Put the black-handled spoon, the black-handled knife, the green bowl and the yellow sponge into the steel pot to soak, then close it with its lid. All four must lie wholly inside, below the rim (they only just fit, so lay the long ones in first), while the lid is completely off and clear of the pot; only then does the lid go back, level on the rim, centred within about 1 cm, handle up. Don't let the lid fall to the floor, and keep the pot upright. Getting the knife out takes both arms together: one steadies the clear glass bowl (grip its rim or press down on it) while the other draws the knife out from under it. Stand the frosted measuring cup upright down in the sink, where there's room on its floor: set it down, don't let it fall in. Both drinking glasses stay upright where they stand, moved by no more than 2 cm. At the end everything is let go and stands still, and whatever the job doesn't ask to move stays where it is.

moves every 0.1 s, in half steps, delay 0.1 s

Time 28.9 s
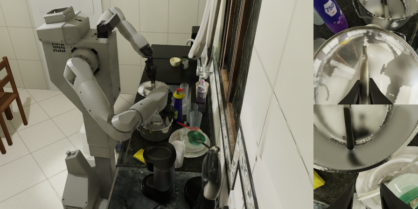C534 R515779612505600501592495540034e455718519 L492761704520581445406501467012e414678810

R554490467495500495500
R567488459495500493500
R546488473495502495500
R544490473495502495505e512476500
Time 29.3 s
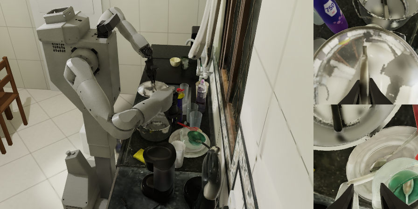C534 R525777605507600498592494539034e456715519 L492761704520581445406501467012e414678810

R556496467495500495505e514476502
R568494459495502493500
R549492474497502494500
R545496479497500494500
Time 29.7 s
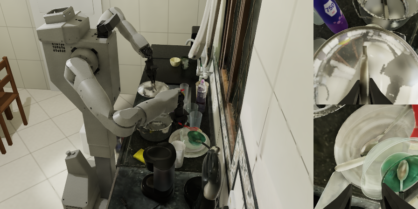C534 R533777598510599495592493538038e458712519 L492761704520581445406501467012e414678810

R553504474497500494500
R567506465495502493500
R545502475495500495500
R545502479495500497500
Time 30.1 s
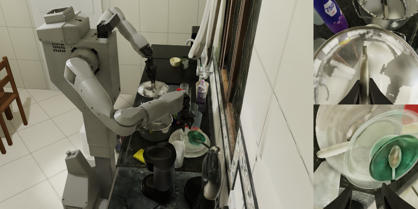C534 R544777591514599493592490537038e460711520 L492761704520581445406501467012e414678810

R553506474495500497500
R567510465495500495500
R545504475497500494500
R537506480497500496500
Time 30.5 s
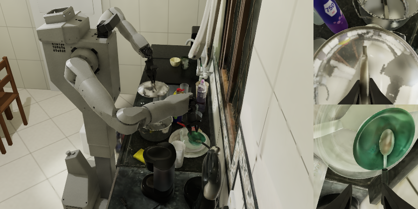C534 R554778585516598490592489537038e462711523 L492761704520581445406501467012e414678810

R538508482497500496500
R544508481
R536506482495500497500
R528504487
